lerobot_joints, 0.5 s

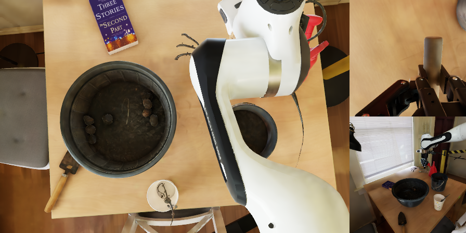R joints -38 49 16 -61 -11 109 -69, 672 -365 202, 0 1 -100, -72 69 1, 21. Camera 549 -159 947, 9 0 -100, -46 -89 -4
{"j1.pos": -38.1, "j2.pos": 48.9, "j3.pos": 15.7, "j4.pos": -61.2, "j5.pos": -11.4, "j6.pos": 109.2, "j7.pos": -69.5, "grip.pos": 24}

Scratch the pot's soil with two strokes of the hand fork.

{"j1.pos": -37.1, "j2.pos": 65.4, "j3.pos": 14.9, "j4.pos": -52.4, "j5.pos": -14.4, "j6.pos": 116.9, "j7.pos": -73.1, "grip.pos": 0}
